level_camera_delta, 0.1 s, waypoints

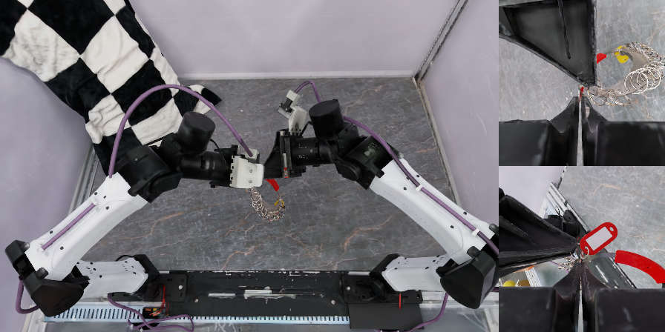R 8 669 361, -86 46 20, 50 74 45, 2. L -21 661 360, 81 56 19, -10 45 -89, 1. Camera 963, -3 87 49, 100 3 0

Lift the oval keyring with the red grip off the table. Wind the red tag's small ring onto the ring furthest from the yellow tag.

R500500498500500500498 L498502502499498499499
